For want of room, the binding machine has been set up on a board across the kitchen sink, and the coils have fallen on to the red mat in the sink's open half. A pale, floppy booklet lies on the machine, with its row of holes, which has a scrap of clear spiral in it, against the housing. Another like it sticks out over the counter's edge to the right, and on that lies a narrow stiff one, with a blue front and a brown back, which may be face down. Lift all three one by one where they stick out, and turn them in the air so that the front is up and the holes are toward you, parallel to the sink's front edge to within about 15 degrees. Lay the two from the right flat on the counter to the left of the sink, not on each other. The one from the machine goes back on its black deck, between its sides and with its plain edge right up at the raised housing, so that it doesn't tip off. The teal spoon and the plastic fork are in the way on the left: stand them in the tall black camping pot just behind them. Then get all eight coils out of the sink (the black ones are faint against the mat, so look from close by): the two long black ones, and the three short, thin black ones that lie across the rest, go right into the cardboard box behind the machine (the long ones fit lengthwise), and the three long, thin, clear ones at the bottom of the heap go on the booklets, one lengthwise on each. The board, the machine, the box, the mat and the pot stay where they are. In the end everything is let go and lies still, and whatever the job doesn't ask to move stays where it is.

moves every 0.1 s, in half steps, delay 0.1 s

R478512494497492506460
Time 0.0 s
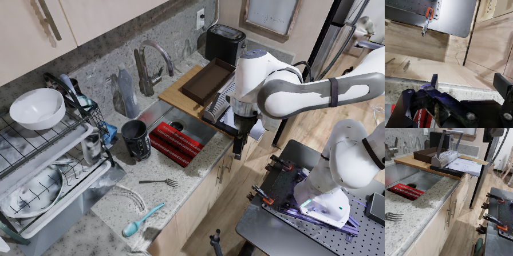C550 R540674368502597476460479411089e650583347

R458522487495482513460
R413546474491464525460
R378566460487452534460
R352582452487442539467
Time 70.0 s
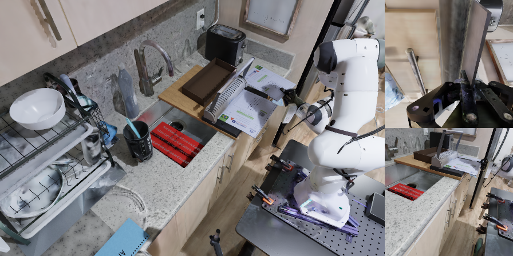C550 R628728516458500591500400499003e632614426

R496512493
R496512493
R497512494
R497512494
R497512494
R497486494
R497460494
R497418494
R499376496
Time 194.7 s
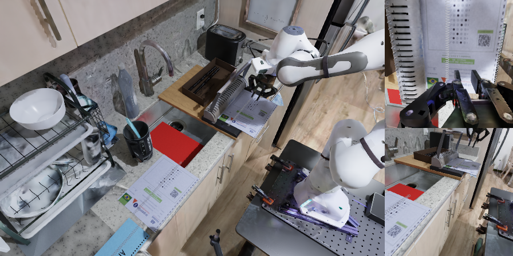C550 R571687453484598512580519443024e656584361

done
